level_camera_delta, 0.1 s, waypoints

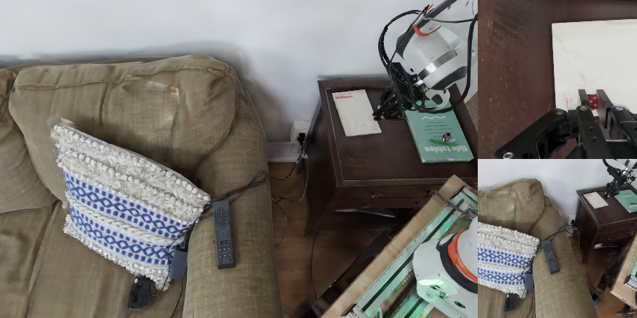R 464 908 649, -41 91 -2, -8 -2 100, 14. Camera 965, 0 88 47, 100 0 0

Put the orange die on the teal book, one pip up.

R540490490502499470486
